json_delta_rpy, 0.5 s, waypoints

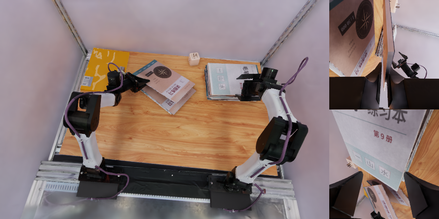R 477 -355 132, 59 0 -81, -81 -8 -59, 80. L 481 136 110, 68 -67 -30, 28 -14 95, 5. Camera -42 17 921, 41 1 -91, 7 -100 2

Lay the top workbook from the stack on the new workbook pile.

{"right": {"position": {"x": -14.7, "y": -7.2, "z": -24.1}, "rotation": {"roll": 2.1, "pitch": 7.6, "yaw": -0.6}}, "left": {"position": {"x": -0.8, "y": -0.6, "z": 10.9}, "rotation": {"roll": -1.6, "pitch": -3.3, "yaw": -4.2}, "grip": 0.00}}
